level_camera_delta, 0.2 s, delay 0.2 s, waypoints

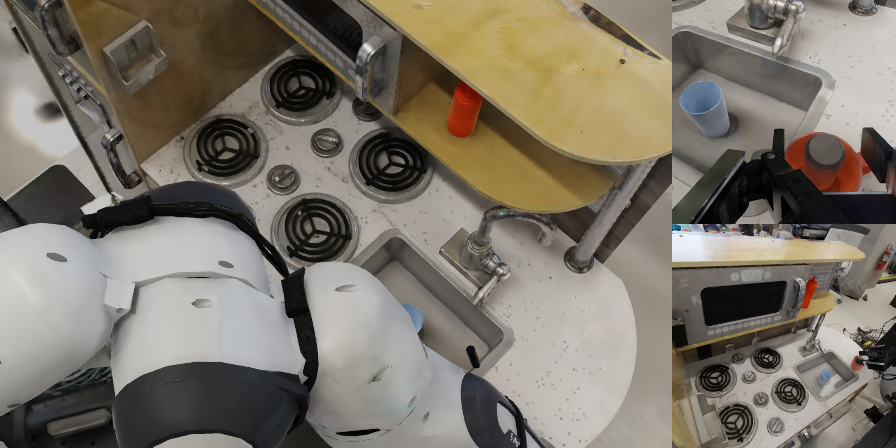R 191 1096 264, 24 58 78, 95 1 -30, 58. Camera 1155, 0 90 43, 100 0 0

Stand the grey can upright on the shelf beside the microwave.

R500497498501500499499
